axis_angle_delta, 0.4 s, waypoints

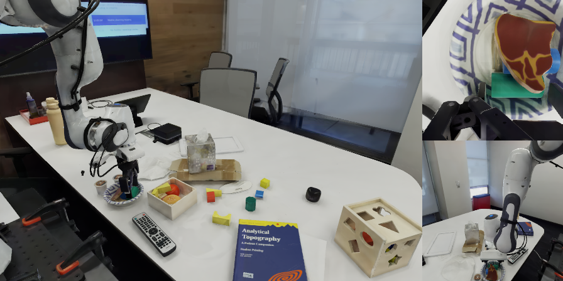R 473 164 40, 0 0 -100, 79 61 0, 74. Camera 35 -599 642, 69 58 -43, 64 -77 -1

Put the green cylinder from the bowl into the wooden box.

position: -0.2 0.1 0.2; rotation: 0.86 0.50 0.08 0.2
